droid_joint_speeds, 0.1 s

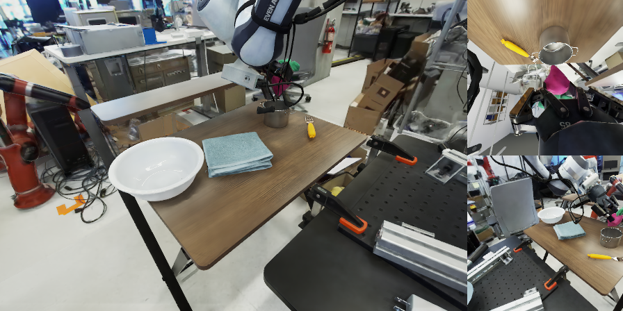R joints 33 51 -36 -95 -29 130 118, 668 -119 151, 0 -75 -66, 100 0 0, 57. Camera 204 454 379, 63 -51 -58, -64 -77 -3

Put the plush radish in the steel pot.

[-0.07, 0.18, 0.07, 0.13, 0.02, 0.03, 0.06, 0.81]
